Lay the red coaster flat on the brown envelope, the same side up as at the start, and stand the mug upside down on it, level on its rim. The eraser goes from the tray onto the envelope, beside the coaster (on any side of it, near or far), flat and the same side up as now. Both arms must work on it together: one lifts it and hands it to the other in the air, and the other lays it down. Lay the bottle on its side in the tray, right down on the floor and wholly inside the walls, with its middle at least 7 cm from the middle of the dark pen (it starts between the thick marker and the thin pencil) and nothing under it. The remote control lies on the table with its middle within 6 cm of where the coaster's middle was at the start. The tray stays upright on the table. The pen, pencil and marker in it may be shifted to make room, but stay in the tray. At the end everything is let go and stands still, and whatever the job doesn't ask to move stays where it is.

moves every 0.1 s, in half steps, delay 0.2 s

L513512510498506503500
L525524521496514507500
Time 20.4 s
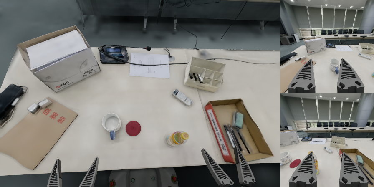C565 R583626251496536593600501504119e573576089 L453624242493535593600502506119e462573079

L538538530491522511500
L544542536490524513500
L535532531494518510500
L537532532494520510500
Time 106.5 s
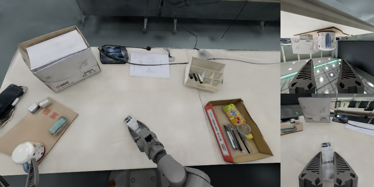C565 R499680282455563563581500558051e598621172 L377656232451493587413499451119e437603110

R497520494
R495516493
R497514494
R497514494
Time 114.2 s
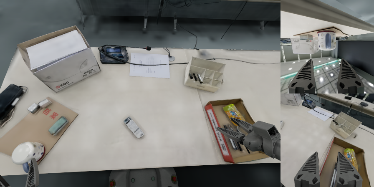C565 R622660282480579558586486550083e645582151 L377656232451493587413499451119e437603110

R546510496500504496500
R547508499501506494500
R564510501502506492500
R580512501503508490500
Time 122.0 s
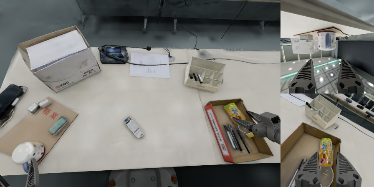C565 R660674297501577563589470535078e642588163 L377656232451493587413499451119e437603110

R494470433493502501500
R493492455495502502500
R497510473
R501510487
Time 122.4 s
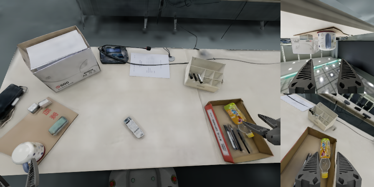C565 R661661288502578563589469535078e645583154 L377656232451493587413499451119e437603110

R501504494
R503502495
R503502495
R502502497
hold
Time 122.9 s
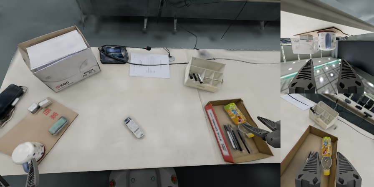C565 R660663286502578562589470535078e645583152 L377656232451493587413499451119e437603110

hold
hold
hold
hold
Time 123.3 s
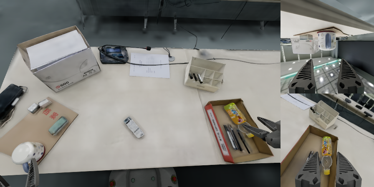C565 R660663285502579562589470535078e645583152 L377656232451493587413499451119e437603110

hold
hold
hold
hold
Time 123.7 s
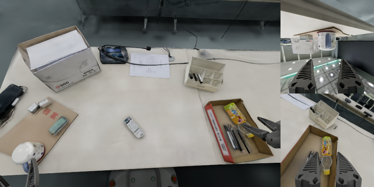C565 R660663285502579562589470535078e644583152 L377656232451493587413499451119e437603110

hold
hold
hold
hold
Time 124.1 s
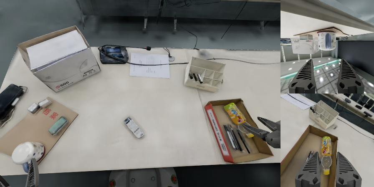C565 R660663285502579562589470535078e644583152 L377656232451493587413499451119e437603110

done
